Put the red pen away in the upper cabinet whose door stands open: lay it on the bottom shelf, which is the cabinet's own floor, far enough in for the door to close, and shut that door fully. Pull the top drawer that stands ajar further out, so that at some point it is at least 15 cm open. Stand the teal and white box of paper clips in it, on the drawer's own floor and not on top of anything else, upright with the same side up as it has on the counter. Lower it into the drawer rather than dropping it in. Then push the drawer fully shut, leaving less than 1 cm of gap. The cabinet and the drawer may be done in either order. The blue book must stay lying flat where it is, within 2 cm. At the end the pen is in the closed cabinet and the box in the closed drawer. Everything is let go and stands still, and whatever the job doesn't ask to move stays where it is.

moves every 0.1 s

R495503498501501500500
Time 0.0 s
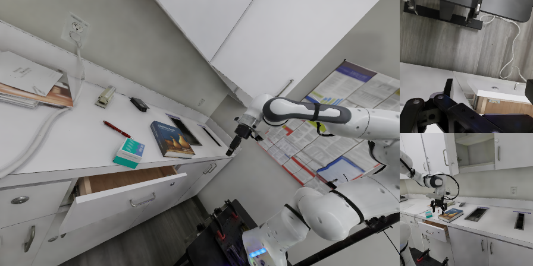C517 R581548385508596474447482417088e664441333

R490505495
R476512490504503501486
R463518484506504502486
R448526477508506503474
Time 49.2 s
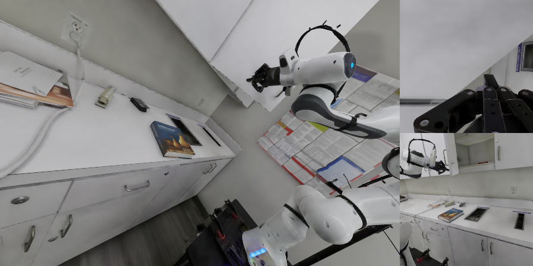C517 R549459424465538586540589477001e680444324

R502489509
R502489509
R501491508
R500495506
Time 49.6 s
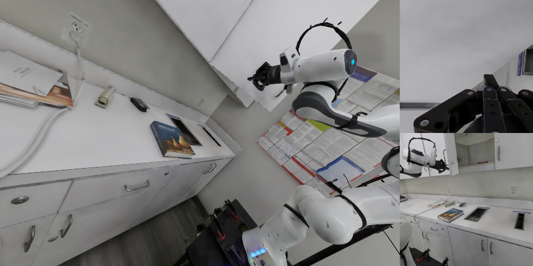C517 R549457426467537587541589477001e679444325

R499499504
hold
hold
R501501499
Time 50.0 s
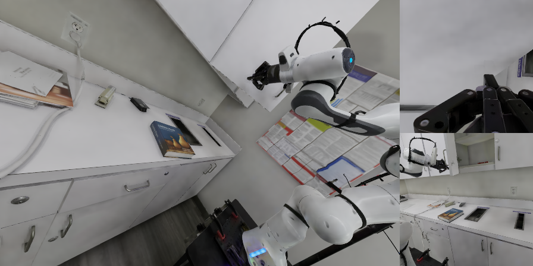C517 R549456427468538587541588477001e678443325

R501501498
R501500498
R501500498
R501500498
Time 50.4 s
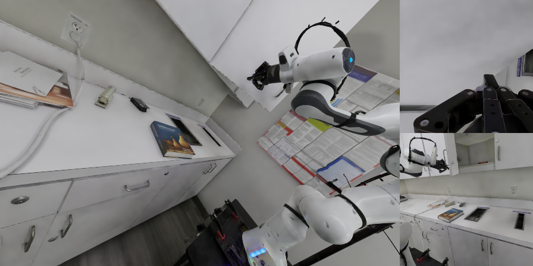C517 R549456427468538587541588476001e678443326

R501500498
R501500498
R501500498
R502500503
R504500509
R505501515
R504501519
R502500520
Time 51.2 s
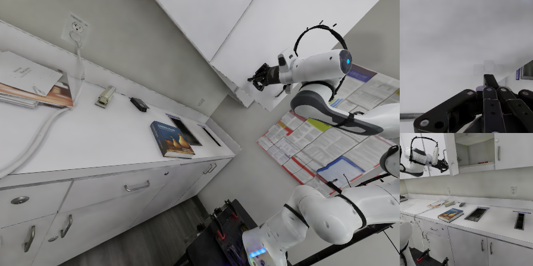C517 R551457431469539587541588475001e678443326

R501500520
R500500522
R499500525
R500500537
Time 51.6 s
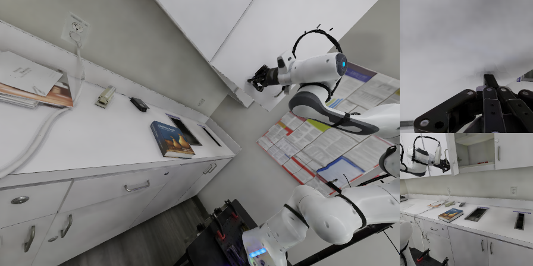C517 R553456435468539586541588475001e678443327

R501500548
R500500546
R498500551501500500500
R496500554
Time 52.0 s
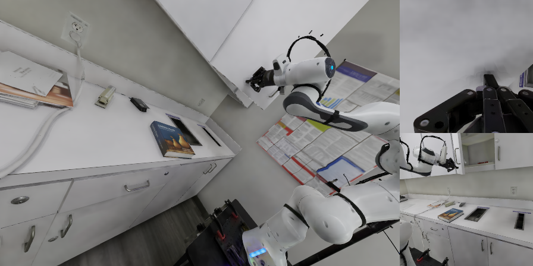C517 R555457446468539586541588475001e675442331

R494500550
R490500552501499501500
R487500554
R486499549
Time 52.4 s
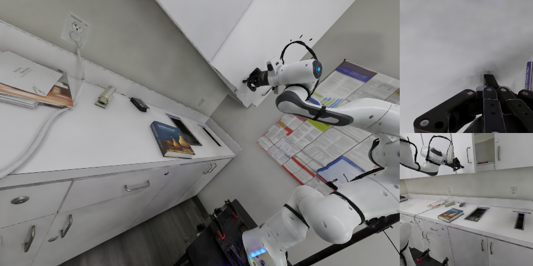C517 R554457459467539586540588475001e669441336

R482499551
R479499552
R478499548
R476499547
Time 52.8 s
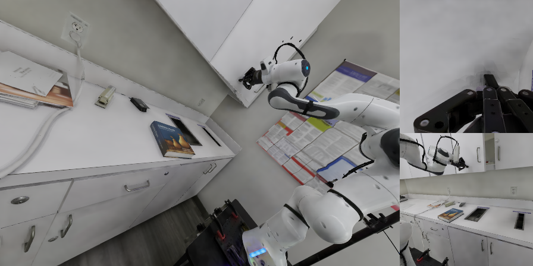C517 R550457470467540586540588475001e660441342

R475499544
R478499537
R479499533
R481499528
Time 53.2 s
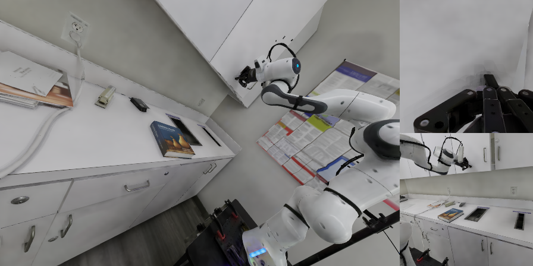C517 R546457478467540586541588475001e652442347

R483499523501499502500
R485499521
R487499519
R489499516
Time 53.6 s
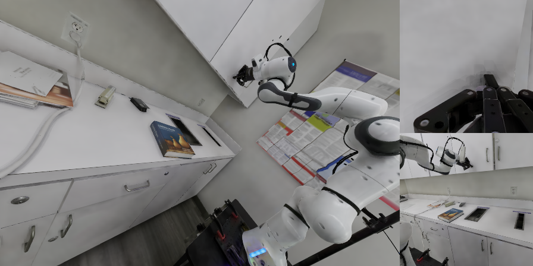C517 R543457482467540585540588474001e648443350

R489499515
R489499515
R490499514
R490499514
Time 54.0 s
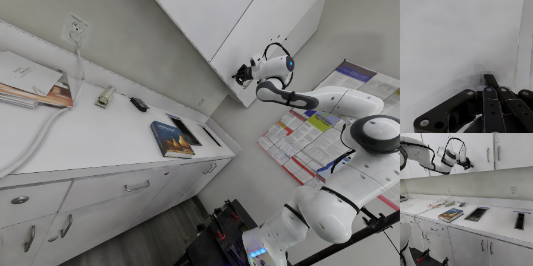C517 R541457484467540585540588474001e646444351

R490499514
R491499512
R493499511
R494499509
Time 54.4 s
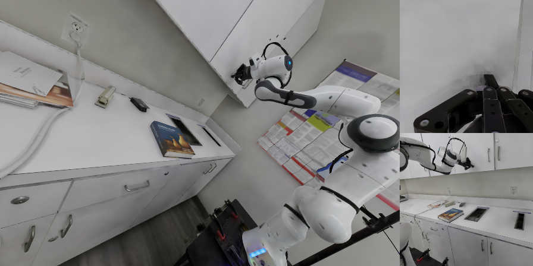C517 R540457485467540585540588474001e645444352

R495499508
R496499508
R496499508
R496500507
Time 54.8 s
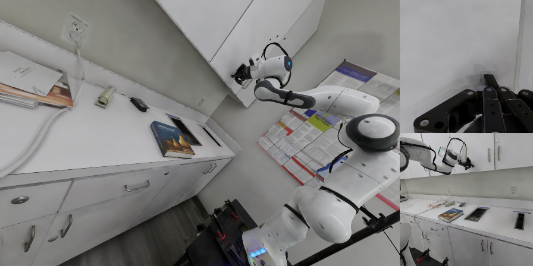C517 R540457486466539586540588475001e644445353

R497500505
R497501503
R500500500
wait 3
R504501495
R507501491
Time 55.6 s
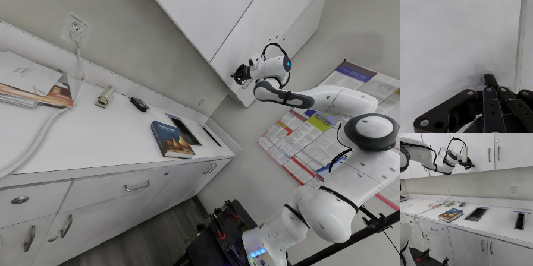C517 R539457487466539586539589475000e644445353

R517502477500500500534
R527503462500500500534
R535505449499500501540
R540506438498500501540
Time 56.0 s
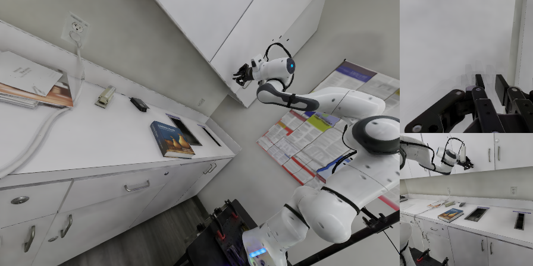C517 R543456482466537586540589478026e649443350

R536508442498500501540
R532510450497501500540
R525511463497502500540
R518511474497502500540
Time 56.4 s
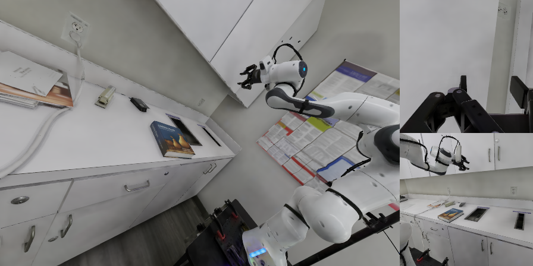C517 R549455472464537586540589478062e659441343

R513511481498502500531
R510510485498502500522
R508509486499503500513
R508507487
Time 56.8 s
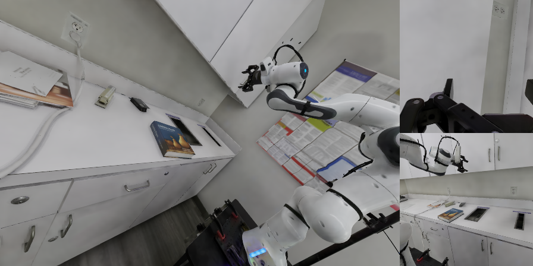C517 R550457470465538586539589477088e661441342

R508505488
R506502491
R505501495
R502501499
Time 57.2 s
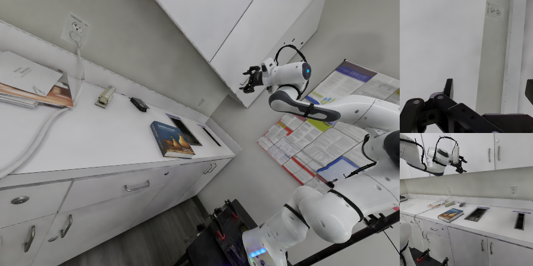C517 R552458467466538586539589476088e663441340

hold
R498501502
R497500502
R497499502
R497499502
R498499502
R498499503
R498499503
R498499503
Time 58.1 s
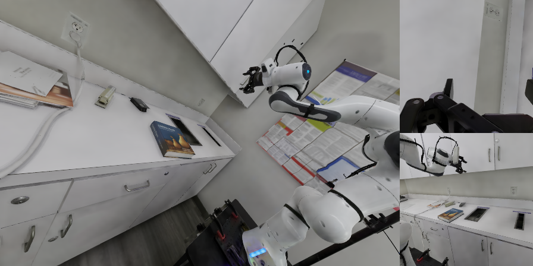C517 R553458467466539586539589475088e663441340

R498498502
R498498502
R499498502
hold
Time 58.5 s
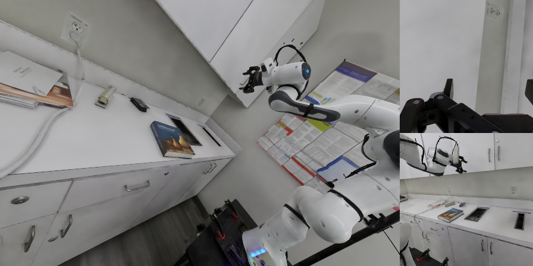C517 R552458468466538586539589476088e663441340

hold
hold
hold
hold
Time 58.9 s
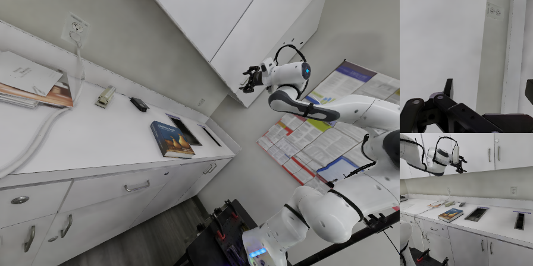C517 R552458468466538586539589476088e663441340

hold
hold
hold
hold
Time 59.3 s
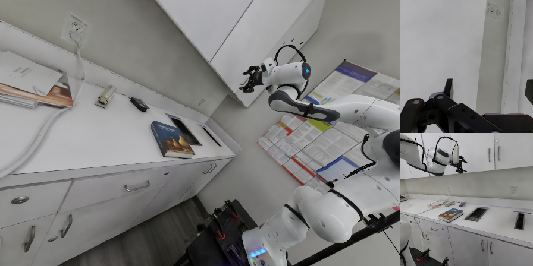C517 R552458468466538586539589476088e663441340

hold
hold
hold
hold
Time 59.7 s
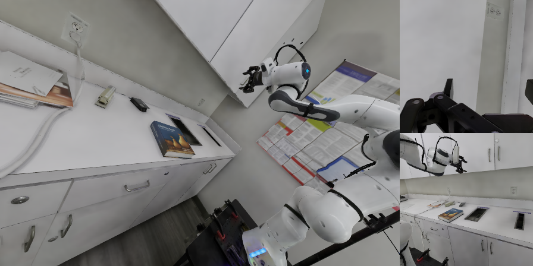C517 R552458468466538586539589476088e663441340

done
